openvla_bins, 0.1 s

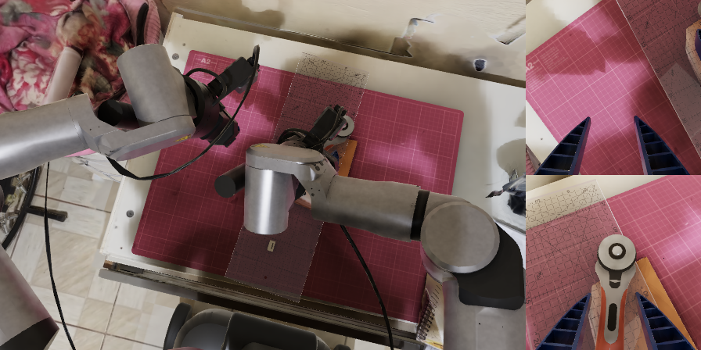R 118 -57 890, 41 -28 87, 77 62 -16, 49. L -73 -105 834, 23 -3 97, 70 70 -14, 49. Camera 891, 1 -21 -98

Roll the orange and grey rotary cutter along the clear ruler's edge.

128 128 125 128 128 128 125 128 128 128 128 128 128 125
